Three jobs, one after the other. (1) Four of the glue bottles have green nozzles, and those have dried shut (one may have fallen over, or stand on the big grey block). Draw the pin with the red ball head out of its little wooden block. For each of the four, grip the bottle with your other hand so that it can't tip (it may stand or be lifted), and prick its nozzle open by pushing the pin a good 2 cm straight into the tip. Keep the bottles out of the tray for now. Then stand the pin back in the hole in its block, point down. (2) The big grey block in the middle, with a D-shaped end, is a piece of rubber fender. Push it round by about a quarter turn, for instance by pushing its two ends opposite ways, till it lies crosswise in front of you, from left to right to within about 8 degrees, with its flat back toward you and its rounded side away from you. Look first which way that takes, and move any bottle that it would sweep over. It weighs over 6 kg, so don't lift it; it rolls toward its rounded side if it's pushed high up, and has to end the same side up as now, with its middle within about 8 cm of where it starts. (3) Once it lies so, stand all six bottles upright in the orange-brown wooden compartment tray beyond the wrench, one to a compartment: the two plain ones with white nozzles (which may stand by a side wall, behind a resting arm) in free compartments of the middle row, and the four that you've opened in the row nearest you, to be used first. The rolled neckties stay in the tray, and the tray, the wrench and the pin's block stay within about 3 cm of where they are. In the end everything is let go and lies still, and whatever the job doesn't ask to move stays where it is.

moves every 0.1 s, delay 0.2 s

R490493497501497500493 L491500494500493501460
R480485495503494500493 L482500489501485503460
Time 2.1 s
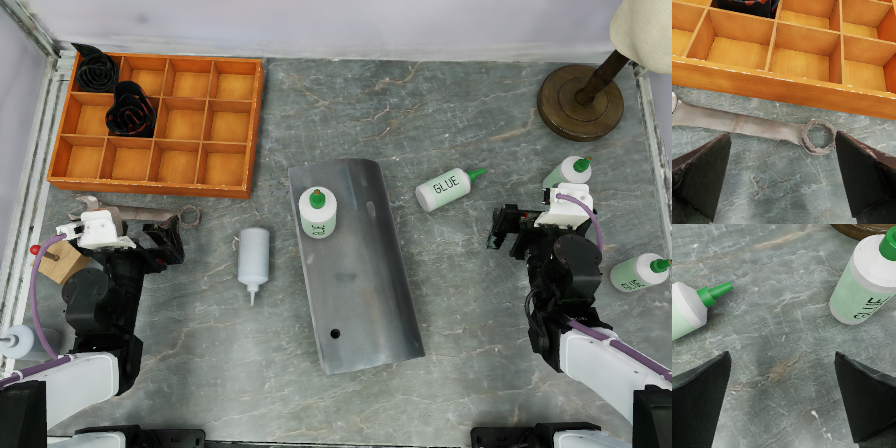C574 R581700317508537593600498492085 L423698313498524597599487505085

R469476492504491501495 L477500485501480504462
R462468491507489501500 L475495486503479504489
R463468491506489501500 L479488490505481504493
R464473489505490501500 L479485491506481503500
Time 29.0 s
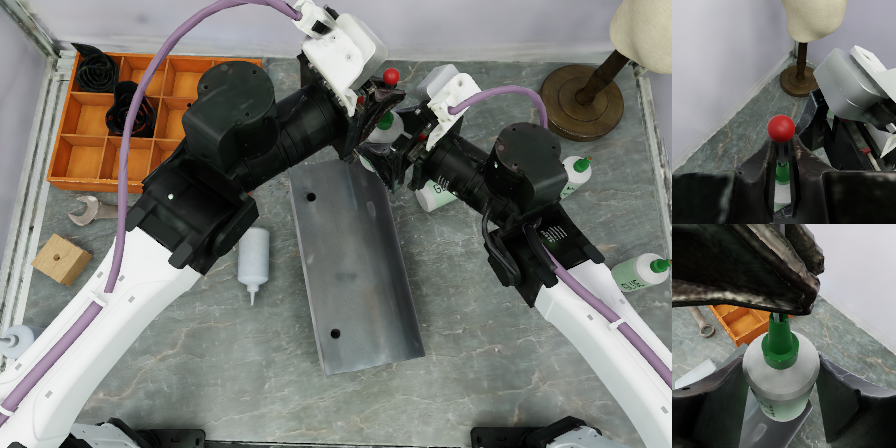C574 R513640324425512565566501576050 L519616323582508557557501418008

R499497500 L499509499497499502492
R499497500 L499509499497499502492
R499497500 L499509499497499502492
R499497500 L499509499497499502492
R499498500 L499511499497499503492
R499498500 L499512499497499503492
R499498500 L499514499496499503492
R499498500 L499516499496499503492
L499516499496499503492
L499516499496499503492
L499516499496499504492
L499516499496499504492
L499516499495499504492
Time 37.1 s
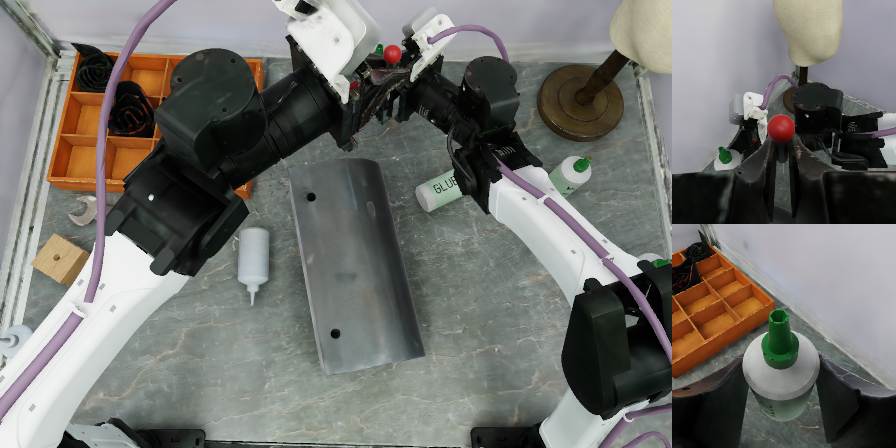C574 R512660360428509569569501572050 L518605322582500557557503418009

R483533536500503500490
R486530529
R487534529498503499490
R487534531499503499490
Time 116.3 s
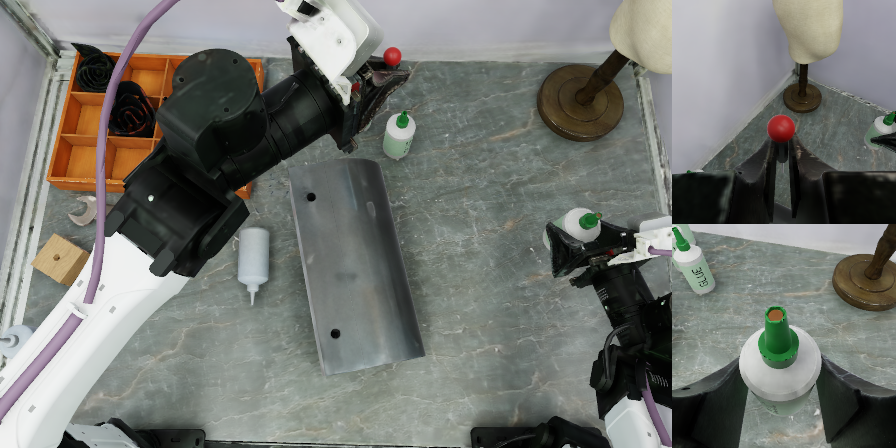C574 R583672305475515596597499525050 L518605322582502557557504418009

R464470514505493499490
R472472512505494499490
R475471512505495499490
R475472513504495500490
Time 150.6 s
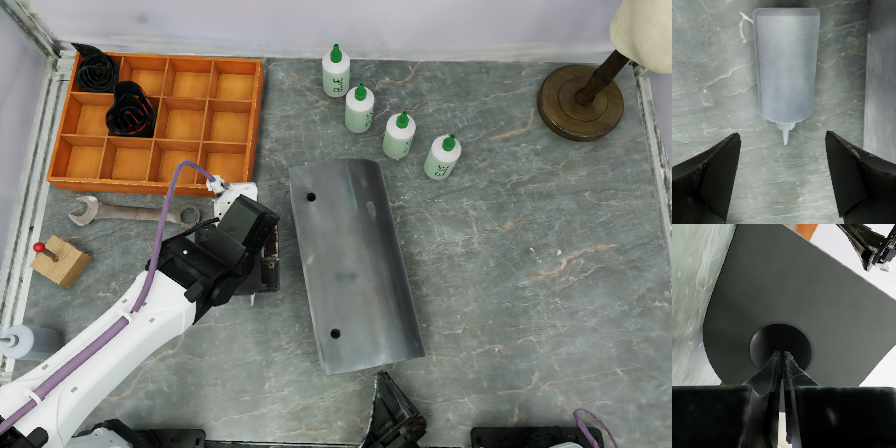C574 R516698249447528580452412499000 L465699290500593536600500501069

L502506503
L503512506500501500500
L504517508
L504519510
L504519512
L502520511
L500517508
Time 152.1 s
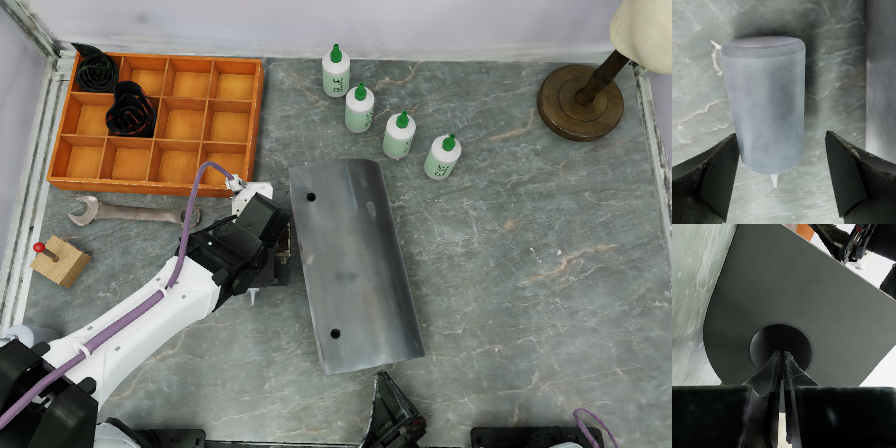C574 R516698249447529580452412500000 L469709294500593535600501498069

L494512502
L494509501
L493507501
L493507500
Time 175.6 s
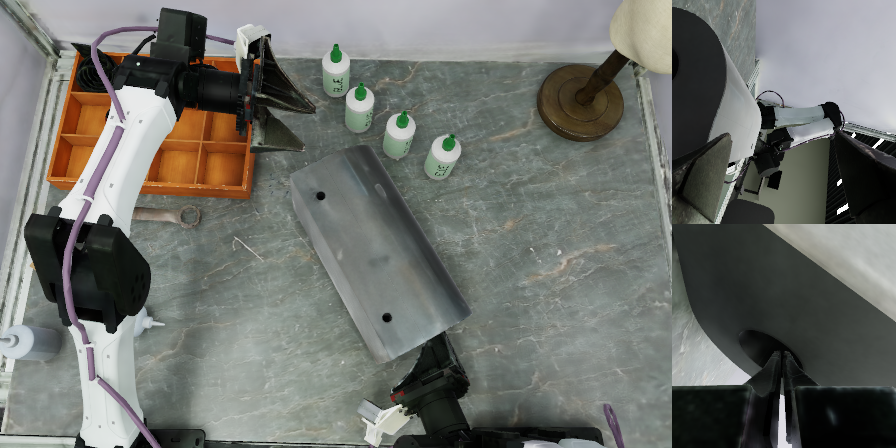C574 R538696267476542587451417527000 L492661336598521495522403513083

R512464513514512498500
R511464513514512499500
R510464513514512499500
R509464512515512499500
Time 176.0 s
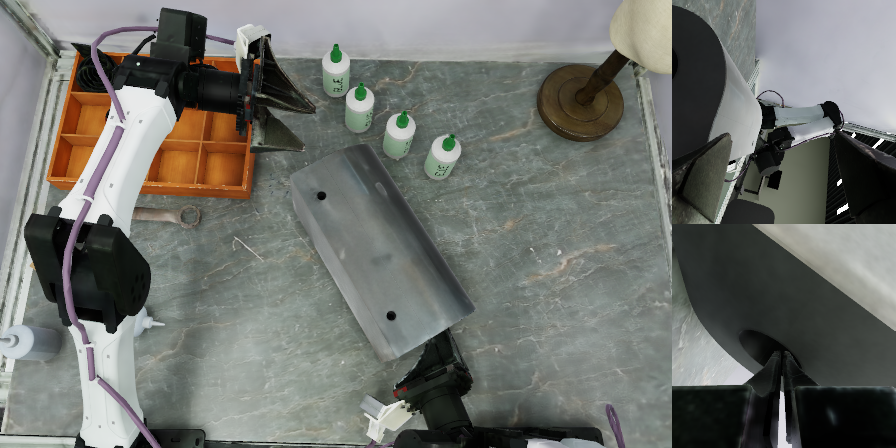C574 R540696268478543587451418528000 L492661336598521495522403513083

R507464511515511500500
R507464510515511500500
R507464510515511500500
R507464510515511500500
R507464510515510500500
R507464510515510500500
R506476506510507498500 L497505509503496504500
R505488502505504496500 L494509517506491508500
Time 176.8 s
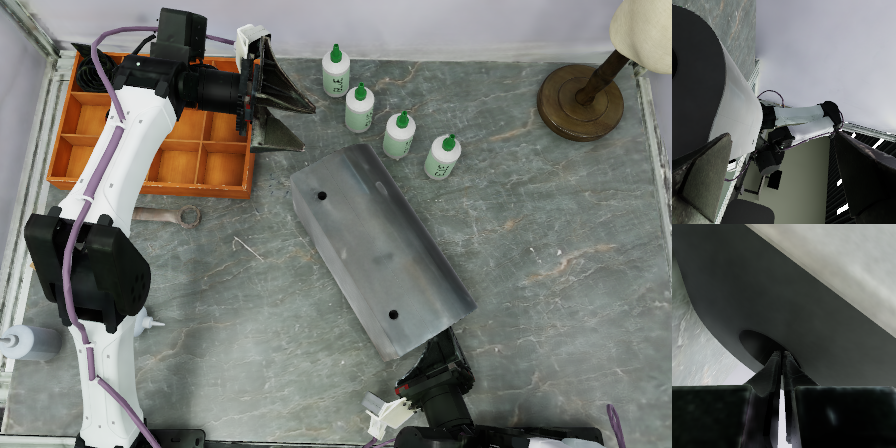C574 R541696269479543588451418529000 L492661336598521495522403513084

R505500498500501494500 L498515523506491507500
R505512494495498492500 L504517526505491505500
R505524491490495491500 L511516519502497499500
R506535488486493489500 L516522510498502495500
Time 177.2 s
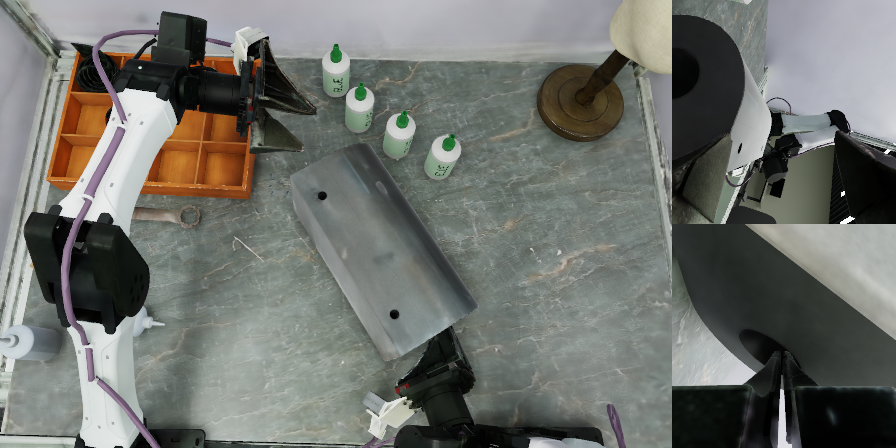C574 R541696269480544588450418529000 L491665339597526499526404512084

R508536491490496489500 L515533505496503495500
R511537494495499489500 L516545501494504495500
R514538497499502488500 L516551497494503496500
R517538498501503489500 L516548496496503497500
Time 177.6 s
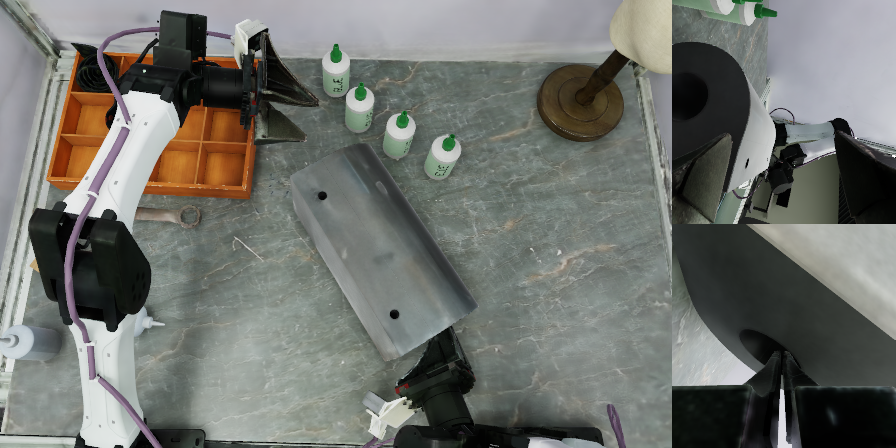C574 R541696269481542589450418528000 L493670343597524502524403511084

R515538495499500492500 L515537496499503497500
R512538490496496494500 L513528498500503497500
R508535485493489495500 L511520498500502498500
R506534481491484494500 L509515498499502498500
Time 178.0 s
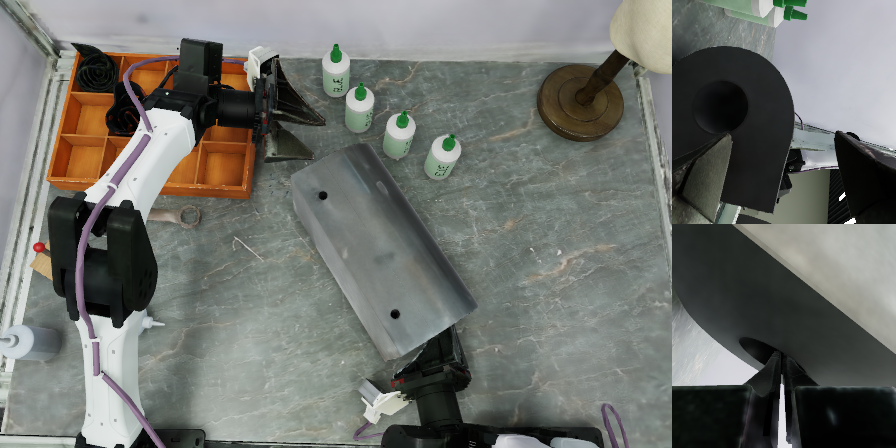C574 R542696270490531595449417521000 L495680341597523501523404514084

R509532477491483491500 L509513497498502498500
R514530476493484487500 L509511497498502498500
R514520480496487488500 L508511497498502499500
R514511485498490489500 L508510497497502499500
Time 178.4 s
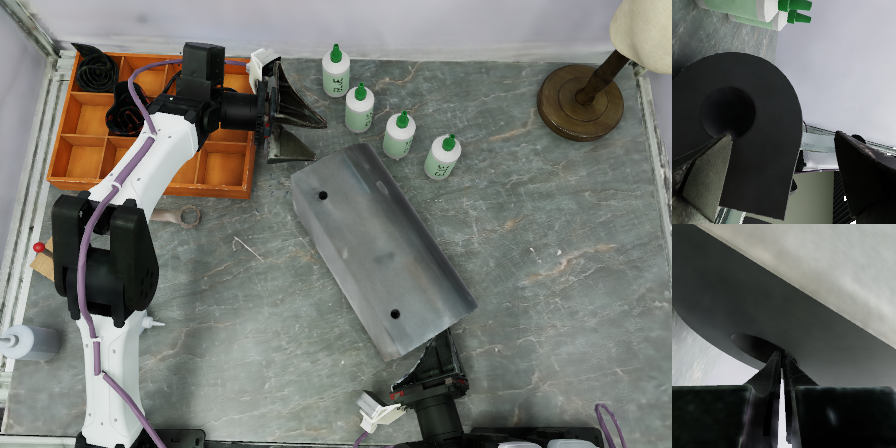C574 R539694266481523595455412512000 L495682342597523501522403512084

R510501490497493495500 L507509497497502499500
R504497491495493498500 L505507498498502499500
R499505492493492495500 L502503499
R496511492490491496500
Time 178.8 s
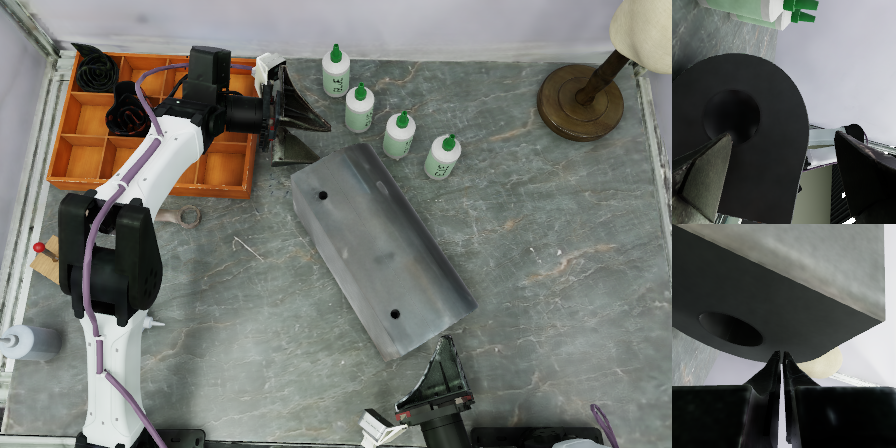C574 R539683262475512596468405504000 L497685341598522499522403514084

R494517493488490497500 L499496502
R493527491484487500500 L499496502
R493535489481486504500 L499496502
R494549487478484503500 L499496502
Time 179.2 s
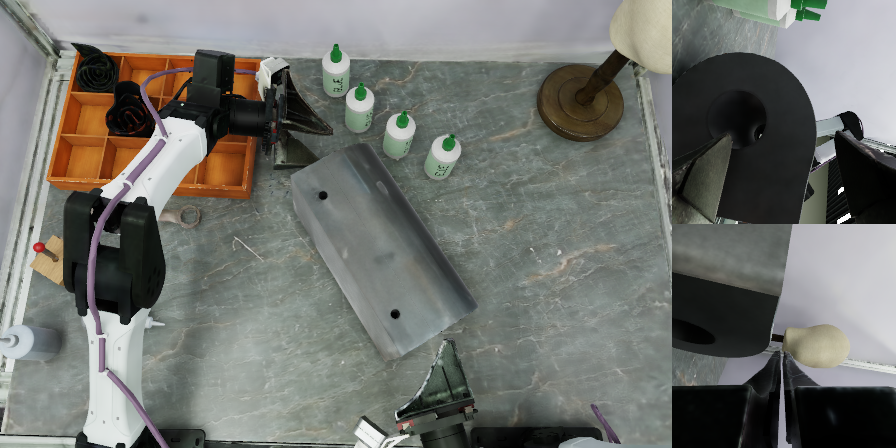C574 R537674260475508596484401504000 L497686340598522498522403514084

R494558485476482502500 L499496502
R494567483473481502500 L499496502
R495573481471481502500 L499498501
R497571484475483495500
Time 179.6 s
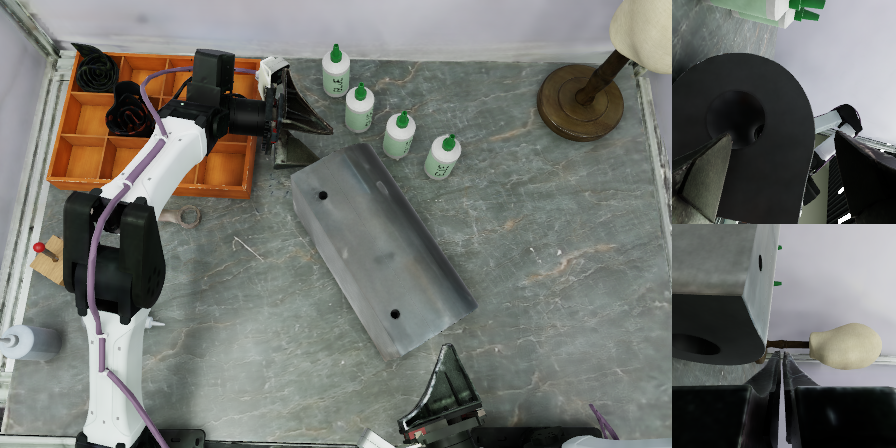C574 R536673258467510594511402514000 L498685341598521498521403514084

R501577483474484493500
R504573486478485487500
R507579483475484489500
R508573485479485486500
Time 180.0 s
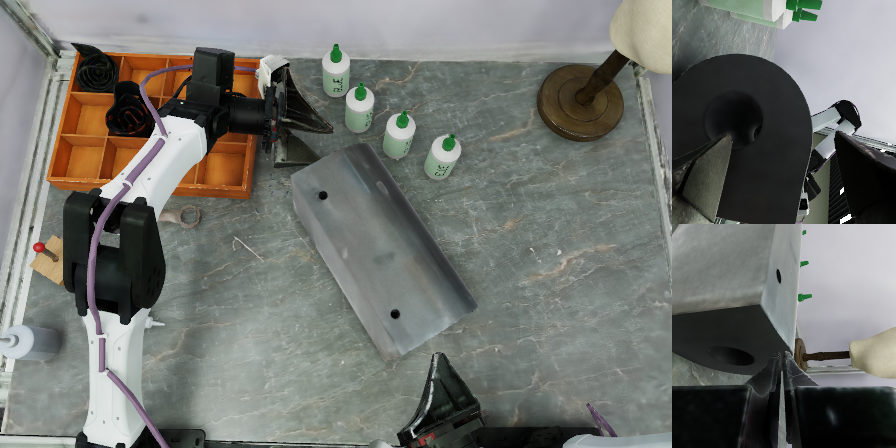C574 R534677255459515590527408527000 L498685341598521498521403513084

R510578482475486488500
R510572485479487484500
R512578482475488486500
R514573485478488483500
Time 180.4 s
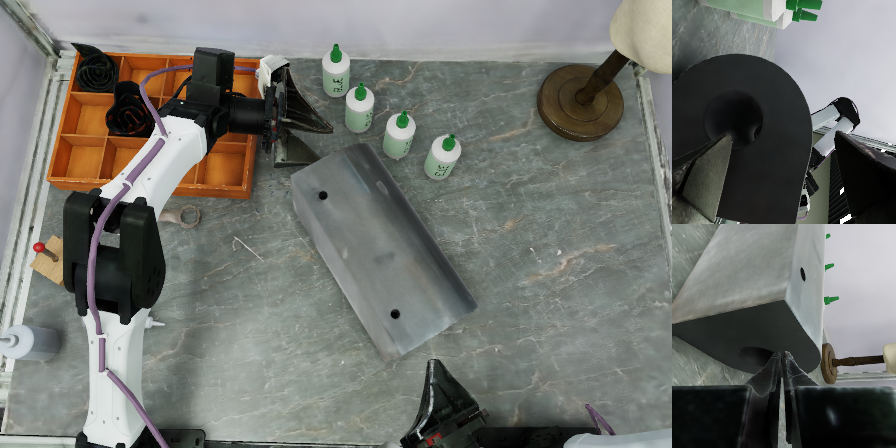C574 R533681253454518587534413537000 L498685341598521498521403513084

R516576483474490485500
R517571485477490482500
R519575483473492484500
R520571485477491481500
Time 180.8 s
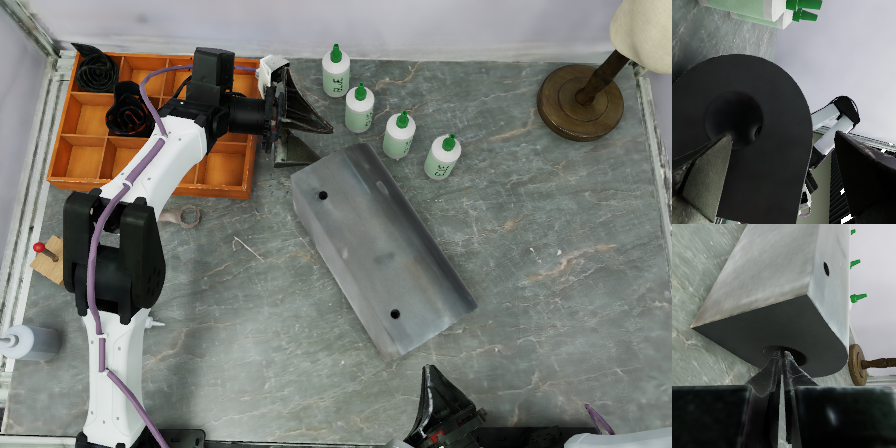C574 R532685252450524583540421547000 L498685341598521498521403513084

R522573483473494483500
R523569485477493481500
R524572483472495482500
R524568483476494480500
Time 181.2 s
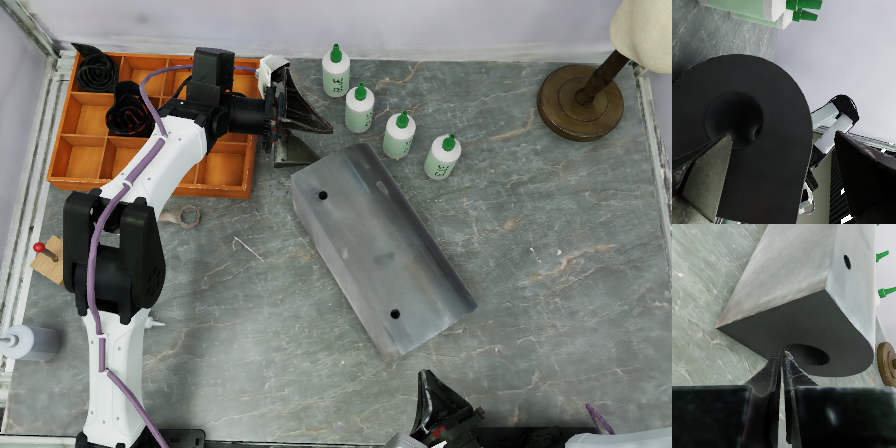C574 R531689250447529580545430555000 L498685341598521498521403513084

R525568482471496482500
R525568479468498483500
R526566478463500486500
R524562474461502488500
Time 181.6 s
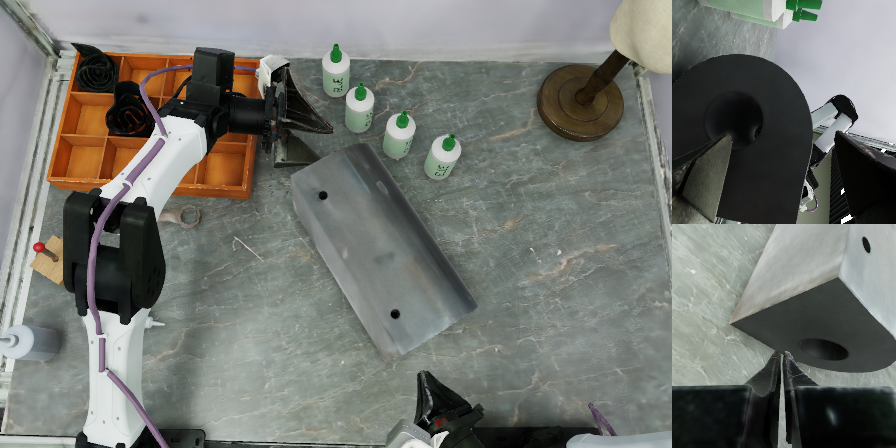C574 R532692250448536578550439562000 L498685341598521498521403513084

R522557471459502490500
R521554468458502491500
R521552467457503491500
R521552465456502491500
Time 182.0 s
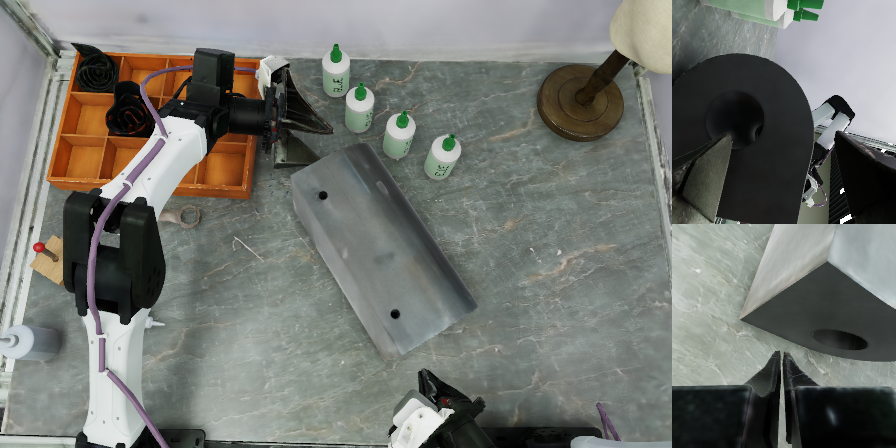C574 R532694251451546574561457567000 L498685341598521498521403513084

R519548463456502493500
R519545461455502495500
R517541459455502497500
R515538458454502498500
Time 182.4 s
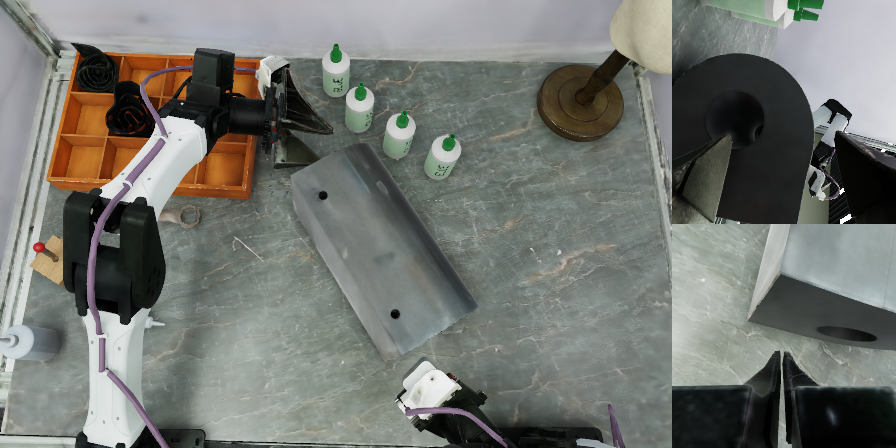C574 R532693253453556569573481566000 L498685341598521498521403513084

R513534457454502499500
R511531456453502501500
R509528455453501503500
R507525454453501506500
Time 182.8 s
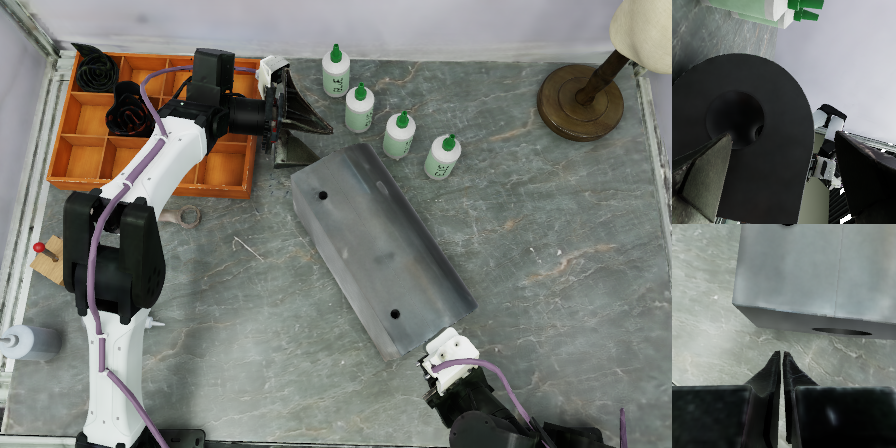C574 R533688255452560564582503558000 L498685341598521498521403513084

R505520453454500508500
R502517453454499510500
R499513453454498513500
R496511454454498515500
